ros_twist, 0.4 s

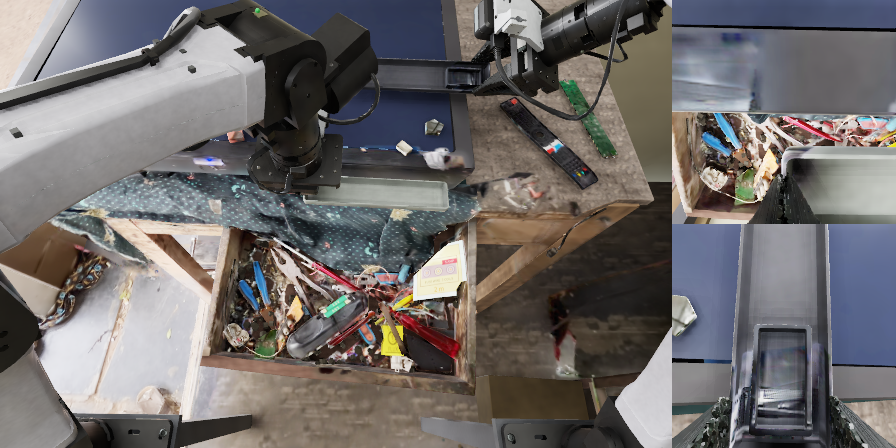R 482 -202 160, 25 58 -77, 96 -4 28, 47. L 326 48 105, 15 -1 -99, -5 -100 0, 1. Camera 53 2 552, 43 0 -90, 1 -100 0

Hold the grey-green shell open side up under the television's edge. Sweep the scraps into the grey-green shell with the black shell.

right_twist: {linear: {x: -0.004, y: 0.002, z: -0.011}, angular: {x: 0.00, y: 0.02, z: 0.00}}
right_gripper: {position: 0.003}
left_twist: {linear: {x: 0.007, y: -0.001, z: 0.001}, angular: {x: 0.00, y: 0.00, z: 0.00}}
left_gripper: {position: 0.000}
